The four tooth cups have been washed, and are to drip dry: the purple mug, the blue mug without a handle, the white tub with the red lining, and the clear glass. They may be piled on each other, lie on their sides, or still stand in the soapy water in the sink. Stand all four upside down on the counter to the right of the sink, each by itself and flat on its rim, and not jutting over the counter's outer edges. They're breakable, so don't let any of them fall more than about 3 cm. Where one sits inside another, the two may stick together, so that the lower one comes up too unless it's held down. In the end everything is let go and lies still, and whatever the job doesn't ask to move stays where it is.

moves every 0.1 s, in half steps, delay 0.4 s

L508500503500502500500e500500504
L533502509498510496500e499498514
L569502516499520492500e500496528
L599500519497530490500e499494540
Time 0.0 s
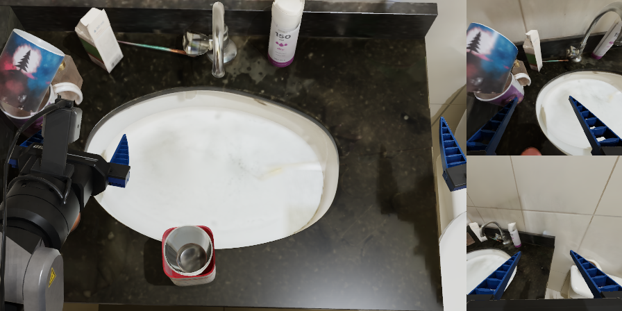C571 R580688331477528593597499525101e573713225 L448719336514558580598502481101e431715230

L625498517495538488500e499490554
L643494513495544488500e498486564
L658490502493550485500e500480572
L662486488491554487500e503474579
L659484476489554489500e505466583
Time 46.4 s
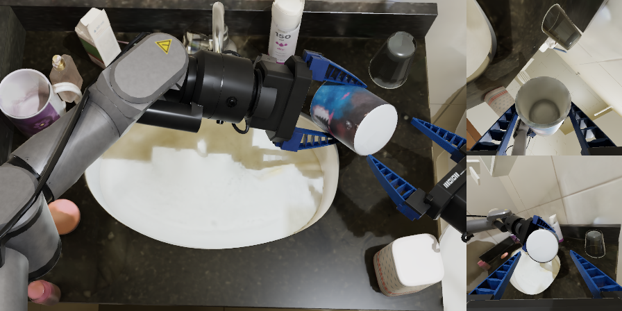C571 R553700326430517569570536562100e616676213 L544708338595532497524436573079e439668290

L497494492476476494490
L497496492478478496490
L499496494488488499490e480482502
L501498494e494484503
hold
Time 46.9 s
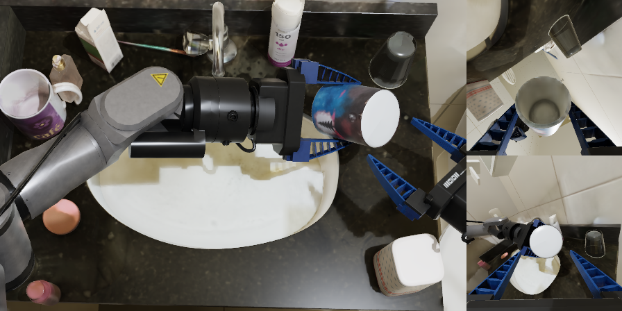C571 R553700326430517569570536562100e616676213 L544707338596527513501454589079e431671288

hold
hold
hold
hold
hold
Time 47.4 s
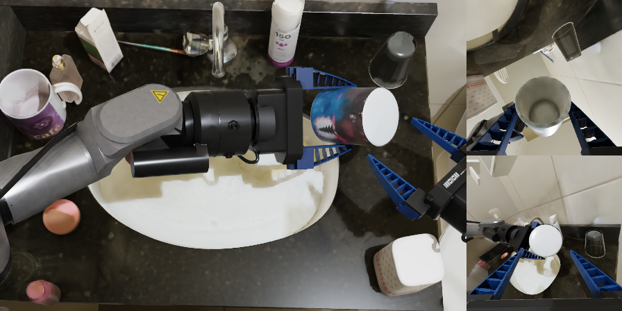C571 R553700326430517569570536562100e616676215 L544707337595527515498457590079e428669287

hold
R480506518
R465512533500498500500
R463512535
R471510530498498498500
R482506517
R487506513
R487508515
R487506515
R489506511
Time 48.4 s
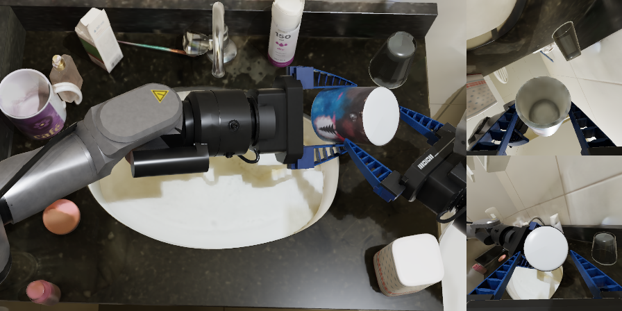C571 R546702333429517568569536563100e615677223 L544707337595527515498457590079e428669288

R491506509
R491506509498498500500
R493504509
R491504509
R494506505
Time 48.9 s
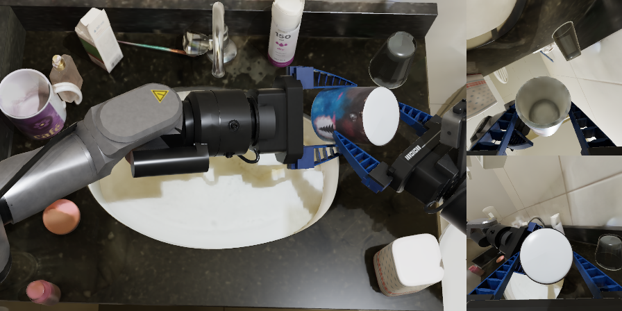C571 R543703336429518568569536563100e615678227 L544707337595527515498457590079e428669288

R498504504
hold
hold
hold
hold
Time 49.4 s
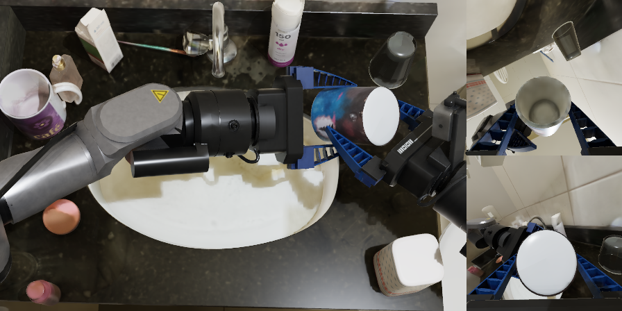C571 R541704338428518567568536564100e614678229 L544707337595527515498457590079e428669288

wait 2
R500500500500500500460
R500500500500500500460
R500500500500500500474
R500500500500500500482
R500500500500500500482
R500500500500500500482
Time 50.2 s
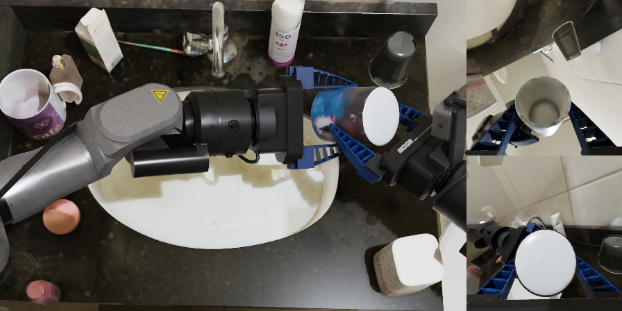C571 R541704338428518567568536564079e614678229 L544707337595527515498457590079e428669288

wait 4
L500500500500500500522
L500500500500500500522
L500500500502500500516
hold
hold
hold
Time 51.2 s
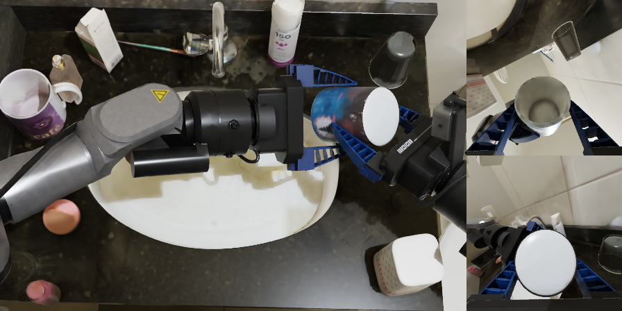C571 R541704338428519567568536564079e614679229 L544707337595527515498457590098e428669287

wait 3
R508500503504500502490 L472510500504508498500
R516500503506498503490 L442518497510516495500
R520506504504500504490 L431524506510512495500
R525510512500498502490 L436520494510516499500
R531518517494494499490 L435518484514524501500
R527510518496496498490 L447514489512520503500
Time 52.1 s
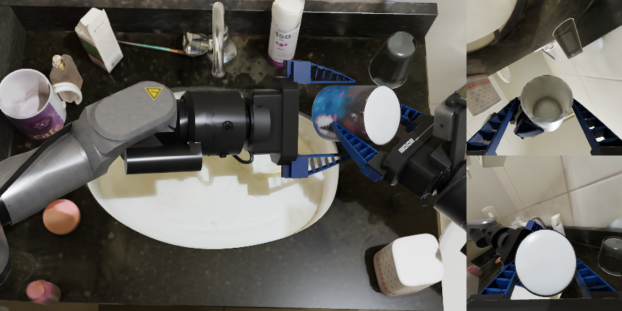C571 R542704338427516567568535565079e613680230 L538708336596524510503453588100e427671287

R524516522491492491490 L451510482511522507500
R528528525483488484490 L449508467515530511500
R530526529486488477490 L444508471517530514500
R520524522488484473490 L448506471517530516500
R517522514494484471490 L452504476519530516500
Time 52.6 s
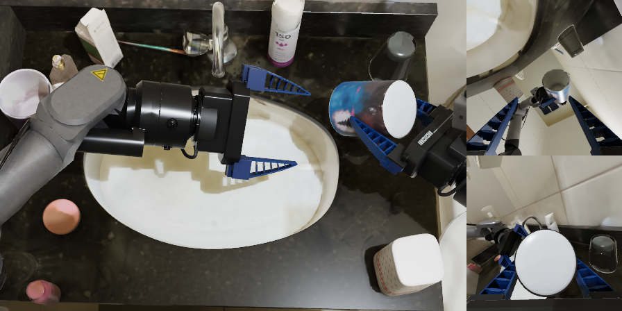C571 R549708341425520562565537566079e612680234 L523712332596525493521443580100e425672285

R517520512501484470490 L454502480521528514500
R516524505501486468490 L455502486523528514500
R518520506501490468490 L455502490523528516500
R518518506497498470490 L460502495525526516500
R518520506493506469490 L462502495525524514500
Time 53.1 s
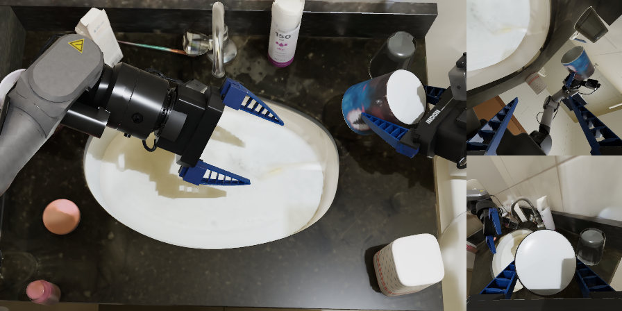C571 R554716346425544550564528572079e613671246 L510714324587540473548436559100e426665288

R517516508492512471490 L460500499527524514500
R515514507492514471490e503466512 L462500499527524514500
R512512503492512475490 L464498501527526512500
R508508501494510479490 L462500503527526512500
R508508501496506482490 L461500505525526514500
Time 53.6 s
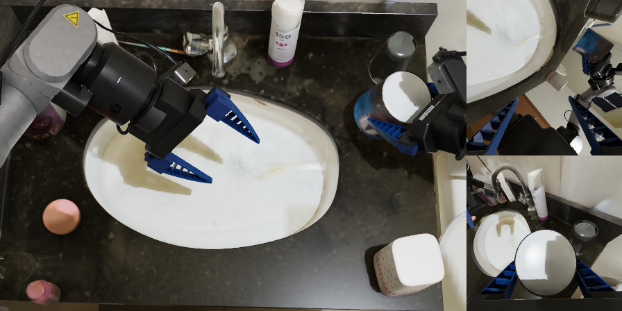C571 R560723348444567549573511568079e613663251 L498715323571561465570433526100e427657290

R504506500497504486490 L461502505525526514500e506458505
R504504498497504490490 L461500509523526514500e510458503
R504504496499502492490 L457502510523528516500
R506502499 L459502512521530514500
R504500500 L461502513519530514500
